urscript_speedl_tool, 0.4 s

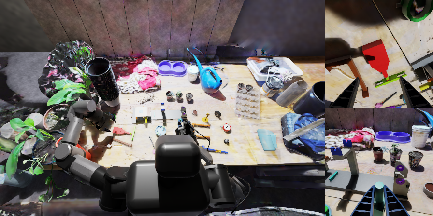R 132 1045 518, -24 26 94, 97 0 25, 14. L -331 1059 479, 32 95 1, 47 -17 87, 62. Camera 1154, 1 86 51, 100 -1 0

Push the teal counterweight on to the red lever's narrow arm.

speedl(in_tool([0.000, 0.000, 0.000, 0.00, 0.00, 0.00]), a=5) # right
rq_move(255) # right
speedl(in_tool([0.022, -0.015, 0.113, 0.21, 0.12, -0.74]), a=5) # left
rq_move(99) # left
